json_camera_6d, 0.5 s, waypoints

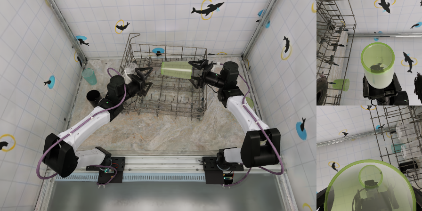R 150 -167 823, -82 -42 39, 1 67 75, 81. L -38 -134 816, 71 -56 42, 6 -55 -84, 95. Camera 954, -4 -49 -87
{"right": {"position": [0.150, -0.167, 0.823], "rotation": [0.574, -0.615, 0.540, 0.012, 0.666, 0.746], "gripper": 0.081}, "left": {"position": [-0.038, -0.134, 0.816], "rotation": [-0.696, -0.625, 0.353, 0.065, -0.545, -0.836], "gripper": 0.095}}

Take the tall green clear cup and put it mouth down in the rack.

{"right": {"position": [0.146, -0.163, 0.807], "rotation": [0.556, -0.658, 0.508, 0.006, 0.615, 0.789], "gripper": 0.040}, "left": {"position": [-0.025, -0.135, 0.797], "rotation": [-0.646, -0.657, 0.389, -0.051, -0.471, -0.881], "gripper": 0.095}}
